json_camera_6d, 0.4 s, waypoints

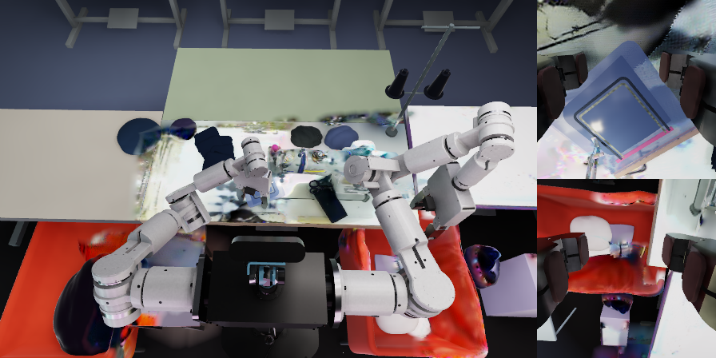R 524 150 1113, 2 48 87, 0 -88 48, 101. L -71 103 1493, -1 50 86, -94 -30 16, 102. Camera 1393, -1 -46 -89
{"right": {"position": [0.524, 0.150, 1.113], "rotation": [-1.000, 0.010, 0.017, 0.000, -0.875, 0.484], "gripper": 0.101}, "left": {"position": [-0.071, 0.103, 1.493], "rotation": [-0.341, 0.809, -0.478, -0.940, -0.302, 0.160], "gripper": 0.102}}

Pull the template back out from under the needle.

{"right": {"position": [0.524, 0.150, 1.113], "rotation": [-1.000, 0.010, 0.017, 0.000, -0.875, 0.484], "gripper": 0.101}, "left": {"position": [-0.075, 0.090, 1.469], "rotation": [-0.339, 0.806, -0.485, -0.941, -0.299, 0.161], "gripper": 0.102}}
